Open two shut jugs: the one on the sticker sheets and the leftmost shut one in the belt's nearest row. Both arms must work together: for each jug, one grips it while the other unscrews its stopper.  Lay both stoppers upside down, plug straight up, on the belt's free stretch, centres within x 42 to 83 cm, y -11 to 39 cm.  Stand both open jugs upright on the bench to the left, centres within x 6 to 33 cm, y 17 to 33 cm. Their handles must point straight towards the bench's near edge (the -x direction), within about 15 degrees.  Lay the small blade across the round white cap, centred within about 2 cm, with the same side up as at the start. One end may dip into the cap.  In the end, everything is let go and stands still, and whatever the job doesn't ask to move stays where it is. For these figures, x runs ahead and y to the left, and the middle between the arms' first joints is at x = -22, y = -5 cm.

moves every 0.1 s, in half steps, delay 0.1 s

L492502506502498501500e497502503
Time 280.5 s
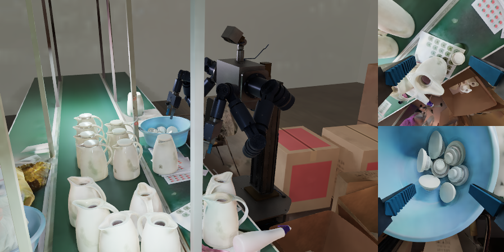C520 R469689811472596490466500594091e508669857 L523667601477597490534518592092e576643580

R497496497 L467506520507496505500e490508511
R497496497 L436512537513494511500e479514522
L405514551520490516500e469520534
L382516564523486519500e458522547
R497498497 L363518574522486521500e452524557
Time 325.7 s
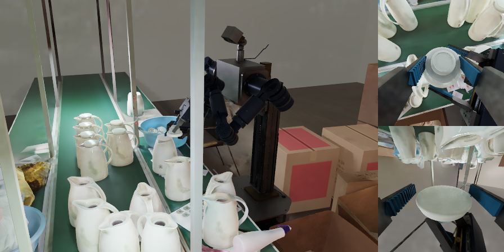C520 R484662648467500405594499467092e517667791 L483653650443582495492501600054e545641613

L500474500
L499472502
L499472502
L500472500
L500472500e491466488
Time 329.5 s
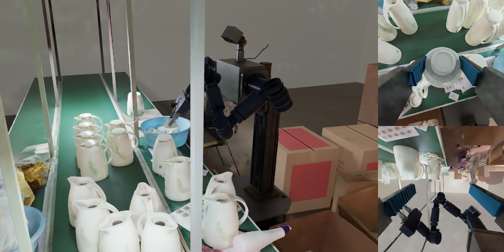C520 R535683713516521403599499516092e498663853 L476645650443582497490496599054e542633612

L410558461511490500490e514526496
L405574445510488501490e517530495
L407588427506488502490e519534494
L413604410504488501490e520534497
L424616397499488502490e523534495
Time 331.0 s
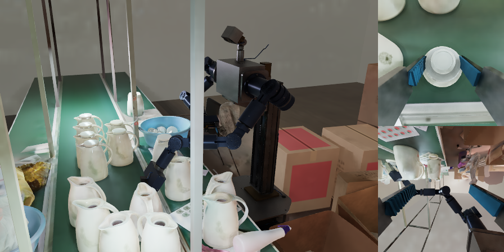C520 R535683713516521403599499516092e498662853 L444718591445582484470499595054e556653610

hold
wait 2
R500498500495494532500 L498512499
R500500500490486562500 L498524499499502497490
R498498499489486562500 L500526500
R498498499486484576500 L500518500
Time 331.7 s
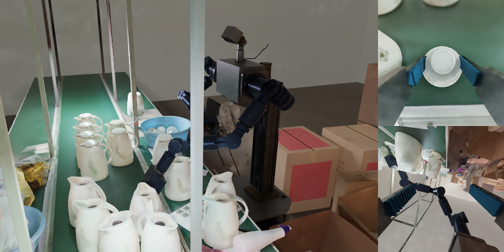C520 R536683713516521404593528522092e493659851 L444722590447583483471500596054e555653610

R500500500483480594500 L499510502
R498498499483480596500 L499508502
R498500499485480595500 L500510500
R498498499485480595500 L500506500500500500526
R500500500483480596500 L500500500500500500526
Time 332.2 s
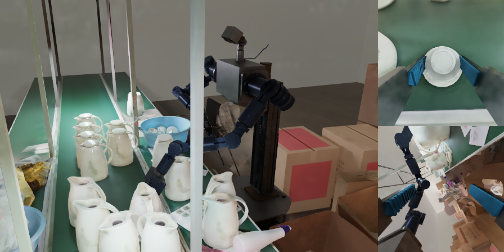C520 R535683713516521404530592525092e484652844 L444725590446583483471500596057e555653611

R500500500489486560500 L500490500500500500519
R500500500498494525500 L500482500
R500498500497496516500e509510512 L500482500
R500500500497496514500e514516515 L500484500
R500502500497498514500 L500486500
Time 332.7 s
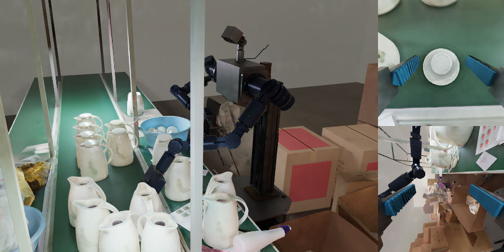C520 R536682713517521404486597519092e481649841 L444722590446583483471500596080e555653611

R500500500498498512500 L500488500
R500500500499498510500 L500488500
R500500500499498510500 L500488500
R500500500499498510500e507508509 L501490498
R500500500499498508500e510512512 L500492500
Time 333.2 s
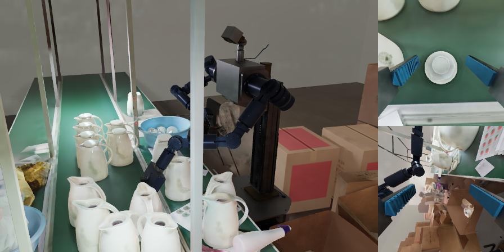C520 R536682713516521404475595517092e482649841 L444718590446583483471501596080e555653610

R500500500498498506500 L500492500
R500500500498500506500 L500492500
R500500500500500506500 L500494500
L500494500
R500500500499498504500 L500494500
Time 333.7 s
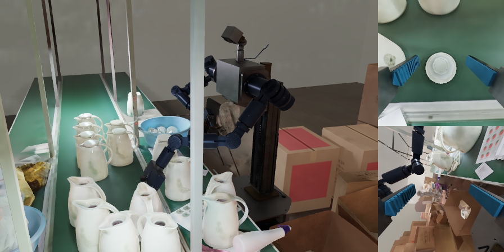C520 R536682713516521404469594515092e483650843 L444716590446583483471501596080e555652610

Re507506509 L500496500
R500500500501500504500e507508509 L500496500
R500500500501500504500 L501496498
R500500500499498504500 L501496498
L502496501
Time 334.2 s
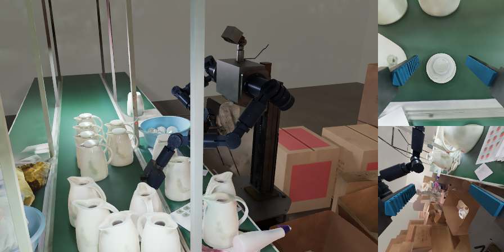C520 R536683713516521404465592515092e483651843 L444715590446583483471501596080e555652609

R500500500499500504500 L500494500
R500500500501500504500 L500496500
R500500500501500504500 L500496500
R500500500499498504500e506506506 L500496500
Re507506509 L500496500
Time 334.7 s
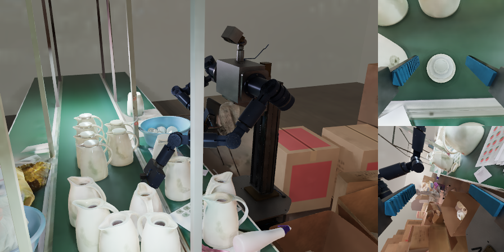C520 R536682713516521404461591514092e483650843 L444714590446583483471501596080e555652609

R500500500492490546500 L500498500500500500512
R500500500486482588500 L500500500500500500512
R500498500483480594500
R498500499483480594500e486484485
R498500499483480594500e493492491
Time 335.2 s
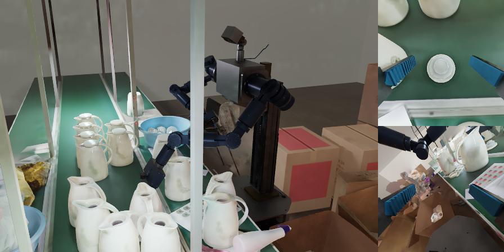C520 R536683713516521404414550497092e480647839 L444714590446583483471501596092e555652609

R500500500483480594500
R500498500492488552500
R500498500499498508500e501502503
Re506508508
hold
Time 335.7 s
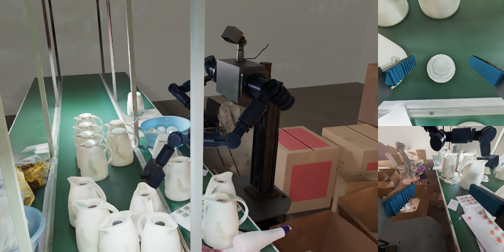C520 R537683714516521404401501484092e478645837 L444714590446583483471501596092e555651609

hold
hold
L489482536504504499500e489492507
L468438633511518493500e456462527
L461382735515536486500e424424552
L485342788513548481500e414394569
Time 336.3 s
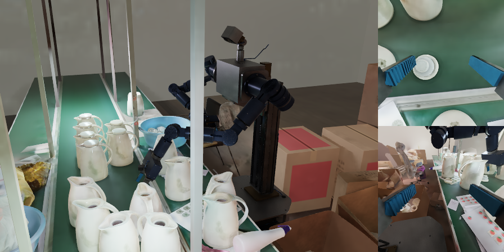C520 R537683714516521404401501484092e478645837 L440704610449586493480496598092e549646613

L526336779504554478500e422382576
L553358721494550481500e443392571
L551412631492532487500e470428549
L519466547495512496500e489470519
L502494507
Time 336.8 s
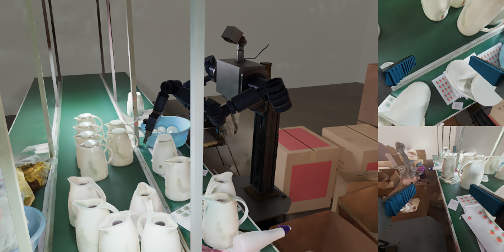C520 R536683714516521404401501484092e478645837 L447671665464593511518496598092e534622629

hold
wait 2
L525494537497510490500e493484521
L585476607489530473500e483446571
L629456644482546462500e483422602
L610460607484538469500e493434587
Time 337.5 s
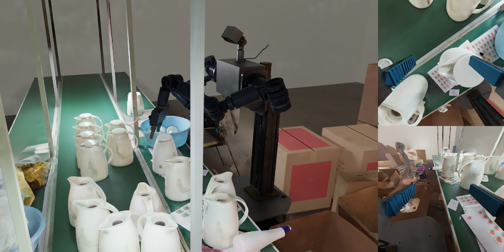C520 R536683714516521404401501484092e478645837 L460669679480598509533498594092e532616636

L548480543491516488500e499472538
L508494507
hold
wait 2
L496510501
L493520502
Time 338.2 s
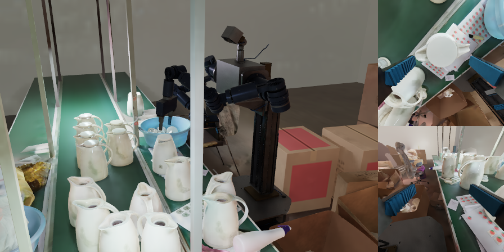C520 R536683714516521404401501484092e478645837 L470664689490599505544500590092e531608647

L495522502
L495520502e502524511
L495518502e502524511
L497518503503500499500
L497512501
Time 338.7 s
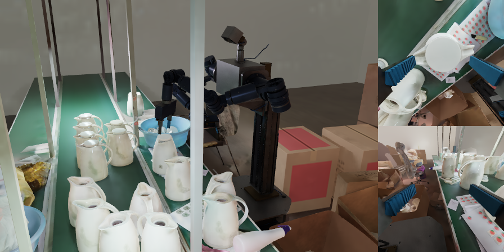C520 R536683714516521404401501484092e478645837 L468670689490599505544500590092e532612649

L497510501
L497512501
L498512499
L500510500
L499508502
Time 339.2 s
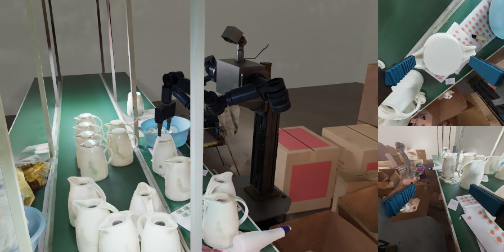C520 R536683714516521404401501484092e478645837 L468673690490599506544499590092e532613649

L497508501
L498508499e502512505
L500506500e502514505
L499506502
L499506502
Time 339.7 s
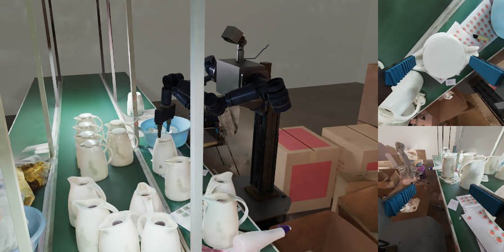C520 R536683714516521404401501484092e478645837 L468675690490599506544499590092e532615650

L500504500
L500504500
L498504499
L497504501
L499504502
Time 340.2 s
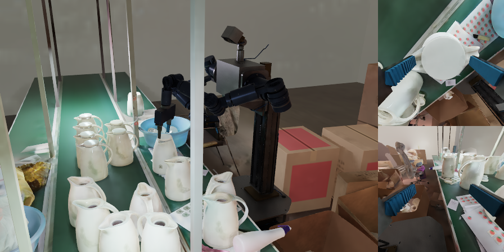C520 R536683714516521404401501484092e478645837 L467676690490599506544499590092e532616650

L500504500
L500506500
L500506500
L500504500
L498504499
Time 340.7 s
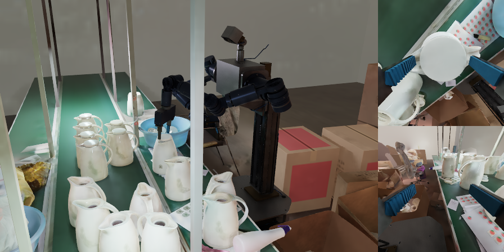C520 R536683714516521404401501484092e478645837 L468678690490599506544499590092e532617650

hold
hold
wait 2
L499502504
L498506506499500502500
L499504502499500502460
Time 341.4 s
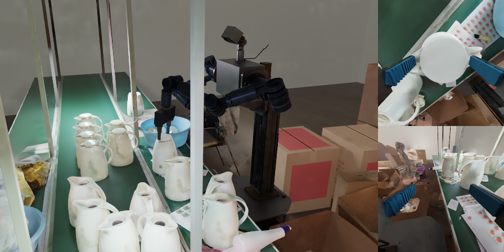C520 R536683714516521404401501484092e478645837 L467678690490599506544499590092e532617650

L500502500500498500460
L500502500500498500460
L500500500500500500460
L500500500500500500460
L500488500
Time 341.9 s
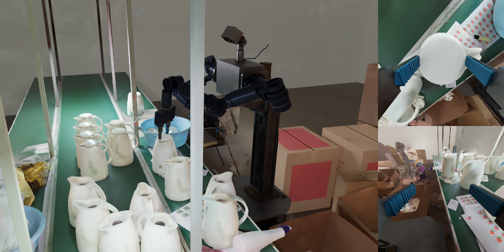C520 R536683714516521404401501484092e478645837 L467679691489599506544500590076e532617650

L500476500
L500472500
L500472500
L500472500
L500472500
L499472502
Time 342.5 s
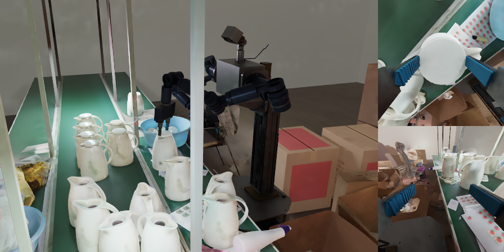C520 R536683714516521404401501484092e478645837 L467672690490599505543500590076e532613651

L499472502
L500472500
L500472500
L500484500
L500496500
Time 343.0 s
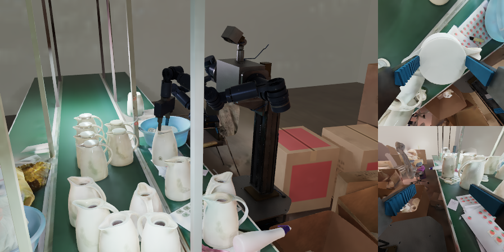C520 R536683714516521404401501484092e478645837 L467665690490599505543500590076e532608652

hold
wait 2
Le500498500
L503498497500504500490e498504493
L506498494502508501490e499512480
L512498490506510500490e499520468
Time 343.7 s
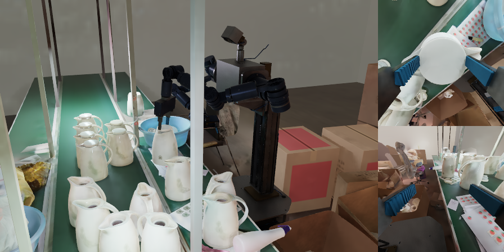C520 R536683714516521404401501484092e478645837 L468664690489599506546499589076e532609650

L518498485506514500490e500528460
L524500479506516500490e502532454
L532502471506518500490e505536444
L541504468504522499490e507540439
L549506464504524501490e512542436
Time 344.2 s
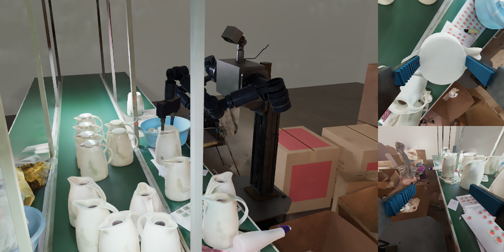C520 R536683714516521404401501484092e478645837 L474664685490599514559494580076e532617638

L559510459504526501490e518546432
L569512455502530501490e522544432
L576514453499530502490e526542433
L582516449497530501490e530540434
L587518446496530501490e533538437
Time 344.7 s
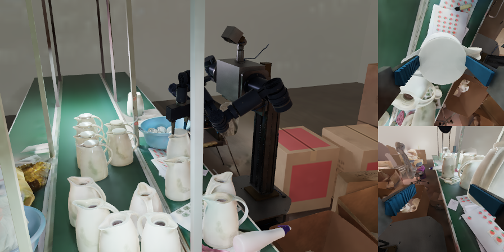C520 R536683714516521404401501484092e478645837 L492666674493598518579495561076e538629620

L588518449496530501490e535534443
L588518449494530500490e537530445
L585516452494528500490e535524451
L577514455494526500490e533520456
L567512462494522500490e530516464
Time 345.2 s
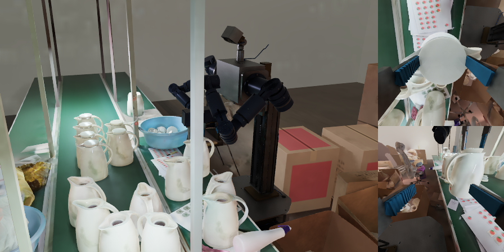C520 R536683714516521404401501484092e478645837 L516670660496599515593498536076e547637606

L556510469496518501490e525514471
L541508474496512501490e520510480
L524504485498506499490e510504489
L508502494e504500495
hold
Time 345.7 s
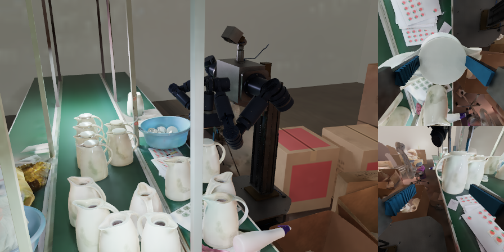C520 R536683714516521404401501484092e478645837 L527671654497599512597500524076e552640599

hold
hold
hold
R500500500500500500460 L500508500
R500500500500500500460 L500516500
R500500500500500500468e512516519 L499516502e505492485
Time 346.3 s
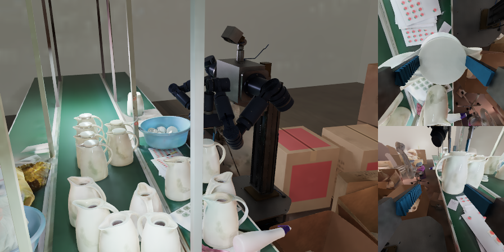C520 R536683714516521404401501484065e479645837 L527672654497599512597500524076e553640599

R500500500500500500485e517522523 L502514501e506488483
R502502501501500498495 L501512498
L500512500
L500510500
Re518520521 L500508500498502499490
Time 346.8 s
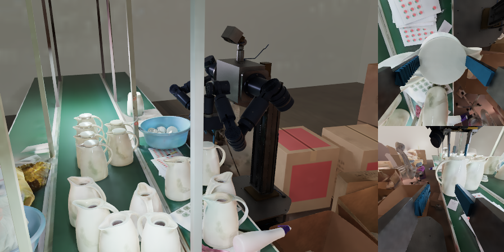C520 R536683714516521404401501484043e480647839 L527676654498599512597500524076e554640597

Re518520521 L500508500
L500508500
L500508500
L500506500
L500506500
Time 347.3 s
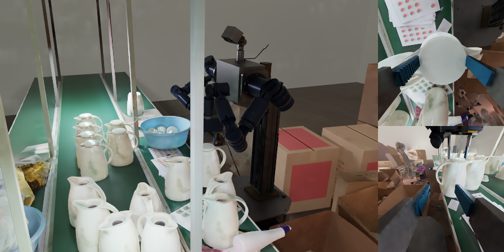C520 R537683714516521404401501483042e482649841 L527678654498599511597499523076e555641597

Re512512515 L500506500
Re512512513 L500504500
L500504500
L500504500
L500504500
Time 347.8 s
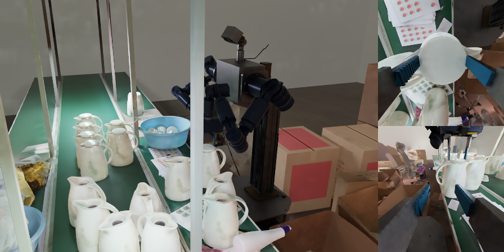C520 R537683714516521404401501483042e483651843 L527680654498599511597499523076e556642597

L500506500
L500506500
L500504500
L500504500
Re507508509 L500504500
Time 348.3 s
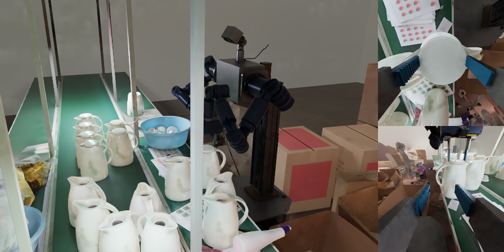C520 R537683713516521404401501483042e484651843 L527681654498599511597499523076e556643597

Re508506507 L500502500500500500517e502510507
L500502500500500500517e502510507
L500502500500500500510
L500500500
hold
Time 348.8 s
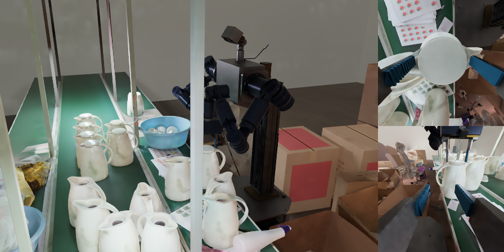C520 R537682713516521404401501484042e484652844 L527681654498599511597500524093e556644597

hold
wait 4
R500504494e498500493
R502510475503500499500e496502469
R509518450507498498500e492502440
R515522429509498499500e491500412
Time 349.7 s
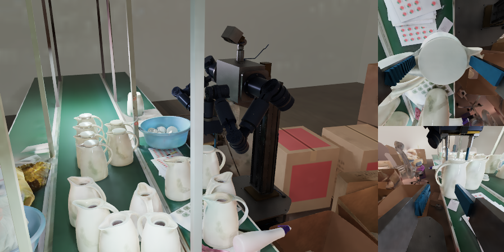C520 R536684710516523404401502484042e484652839 L527681654498599511597500523093e556644597

R521526416511498500500e496496392
R528526410513496500500e501488384
R534522406512496502500e509482378
R539518410511498504500e519478381
R539514420511498504500e525474394
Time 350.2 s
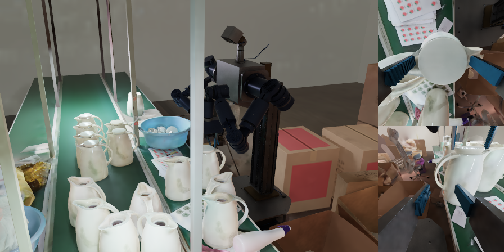C520 R542692686518534407402502482042e484650811 L527681654498599511597500523093e556644597

R536510434511498504500e525474411
R530504451508500503500e524480434
R518502473504500501500e516488461
R507500492e505494487
hold
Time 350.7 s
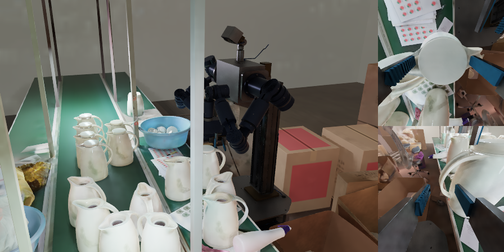C520 R549694673517541410402501482042e490645792 L527681654498599511597500523093e556644598

hold
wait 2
R502506488 L503506492488500498500
R503510480 L503512486477498494500
R505506487 L501506492482500496500
R505504487e516522503 L500500500496528501500
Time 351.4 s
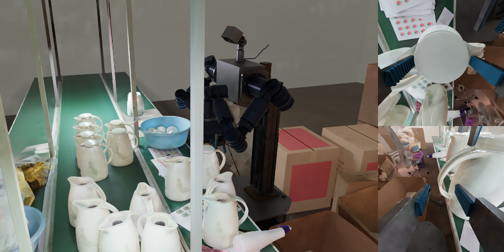C520 R549695671517541410402500482042e491645791 L528683652501600501597499524093e553643600

R503506484e520528505 L500500500500550500500
R505508487 L500500500500542500500
R503506486 L500500500500540500500
R503506486 L500500500500540500500
R504506489 L500500500500536500500e500508506
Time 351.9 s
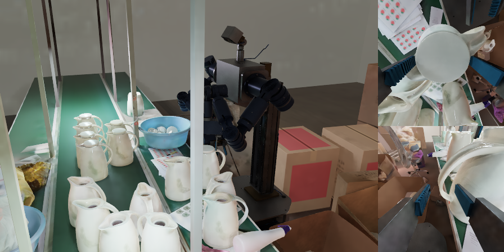C520 R550698667517541411402500481042e495649790 L527683652500600500599500485093e552641600

R504504489 L500500500500532500500e501512509
R501504490e515516501 L500500500500528500500
R503504491e514518503 L500500500500526500500
R503504492 L500500500500524500500
R501502492 L500500500500522500500
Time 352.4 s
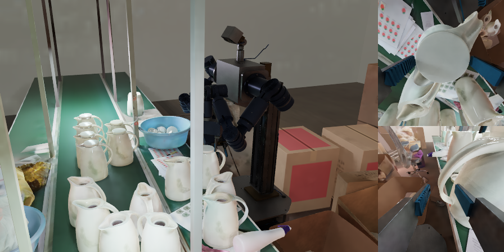C520 R551699664517541411402500481042e498652789 L527682652500600500590500456093e552641600

R502502494 L500500500500520500500
R502502494 L500500500500518500500e502510507
R502502494 L500500500500514500500e501512509
R501502496
R501502496
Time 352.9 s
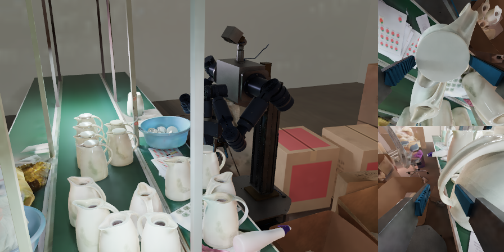C520 R551700663517541411402500481042e499652788 L527682652500600500582500442093e552642601

R501502496
R501502496
R501502496
R500500494
R500500494
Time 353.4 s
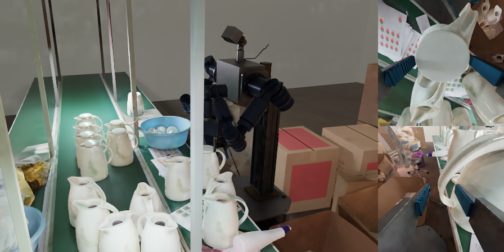C520 R552700662517541411402500481042e500653788 L527682652500600500582500442093e552642601

R501502496e509510503
R501502496e509512503
R501502496
R501502496
hold
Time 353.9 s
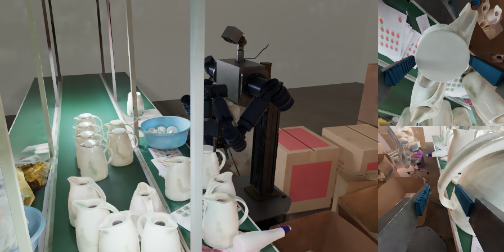C520 R552701660517541411402500481042e501654788 L527682652500600500582500442093e552642601

R501500498500500500465 L500500500500500500460
R500500500500500500465 L500500500500500500460
R500500500500500500483 L500500500500500500460
R500500500500500500493 L500500500500500500460
R500500500500500500494 L500500500500500500460
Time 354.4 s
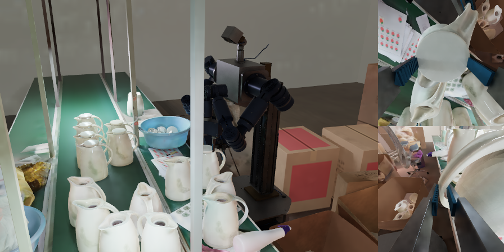C520 R552701660517541411402501481014e502654788 L527682652500600500582500442077e552642601

R500500500500500500494
hold
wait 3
L500500500500458500490
L500498500500416500490
L500498500500410500490
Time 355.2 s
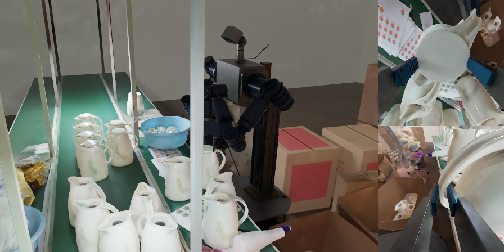C520 R552701660517541411402501481014e502654788 L527682652500600500593500463077e552643601

L500498500500410500490
L500498500500410500490e499500502
L500498500500410500490e498492495
L500496500500410500490
L500498500500410500490
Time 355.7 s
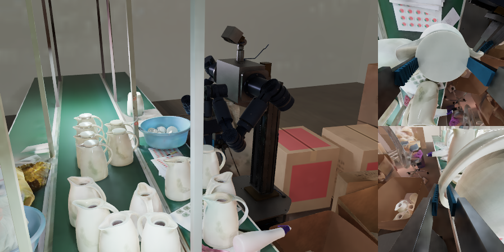C520 R552701660517541411402501481014e502654788 L527682652501600500586500551077e552645603

L500498500500412500490
L500498500500412500490e497488490
L500498500500410500490e498480482
L499498497500408500490
L500486500500452500490
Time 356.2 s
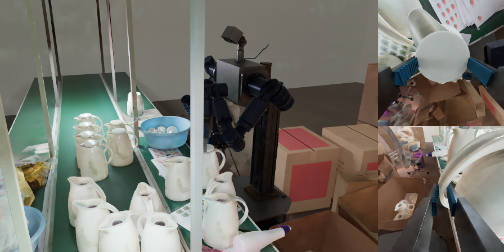C520 R552701660517541411402501482014e502654788 L527681652500600500513500599077e552644604

L500476500500494500490e488464485
L500472500e487454478
L498470499
L498472499
L500472500
